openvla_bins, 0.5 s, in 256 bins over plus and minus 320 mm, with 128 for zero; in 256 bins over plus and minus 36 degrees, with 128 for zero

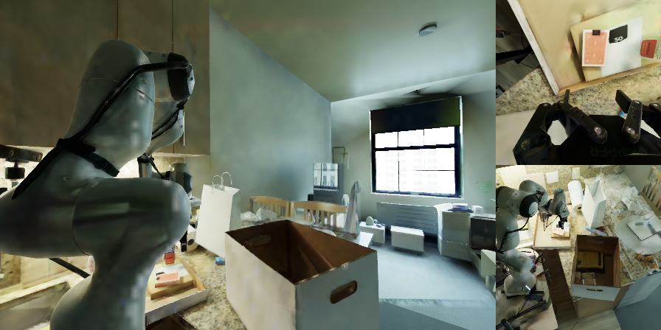R -264 341 818, 6 100 -1, -28 3 96, 81. Camera 498, -1 -100 1

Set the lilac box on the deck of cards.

176 101 133 121 120 136 236
